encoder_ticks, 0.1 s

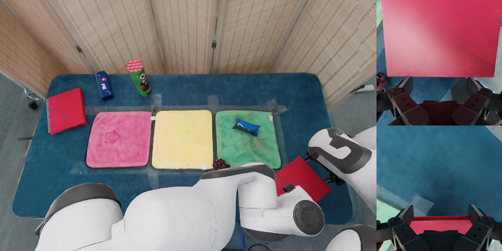R joints -7 14 -25 -135 12 142 -35, 414 -514 79, -6 7 -100, -79 -61 0, 85. L joints -33 33 -33 -114 33 143 -81, 264 -318 72, 7 -7 -99, -78 -62 -2, 85. Camera 231 -57 881, 40 6 -91, 5 -100 -4
1969,2208,1761,516,2188,3659,1652,85,1671,2422,1670,754,2423,3676,1127,85

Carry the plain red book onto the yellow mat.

1995,2194,1775,498,2190,3650,1705,85,1722,2395,1660,713,2412,3712,1185,85
